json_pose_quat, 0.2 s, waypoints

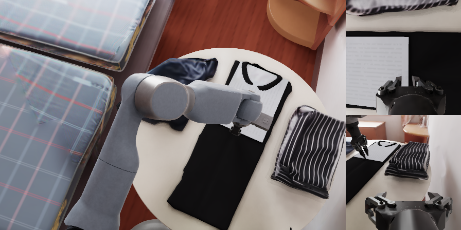R 299 -329 110, 78 22 -58, 27 -96 0, 103. L 554 -10 31, 14 -4 -99, -99 1 -14, 28. Camera 93 42 1187, 33 15 -93, 42 -91 0
{"right": {"position": [0.299, -0.329, 0.110], "rotation": [0.061, -0.881, -0.124, -0.452], "gripper": 0.103}, "left": {"position": [0.554, -0.010, 0.031], "rotation": [0.037, -0.699, 0.711, -0.063], "gripper": 0.028}}

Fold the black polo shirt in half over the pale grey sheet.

{"left": {"position": [0.548, -0.009, 0.053], "rotation": [0.038, -0.699, 0.711, -0.063]}}
